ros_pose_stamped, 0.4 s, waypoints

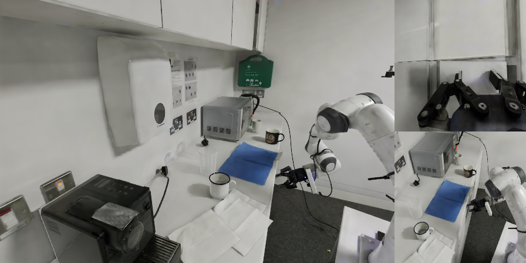R 491 -254 -116, 73 59 -35, 36 10 93, 60. Camera 221 785 563, 61 -71 -34, -76 -65 -2
pose: {position: {x: 0.4913, y: -0.2539, z: -0.1157}, orientation: {x: 0.409, y: 0.713, z: 0.530, w: 0.208}}
gripper: {position: 0.0598}

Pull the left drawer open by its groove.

pose: {position: {x: 0.4530, y: -0.2351, z: -0.0973}, orientation: {x: 0.411, y: 0.712, z: 0.531, w: 0.207}}
gripper: {position: 0.0599}
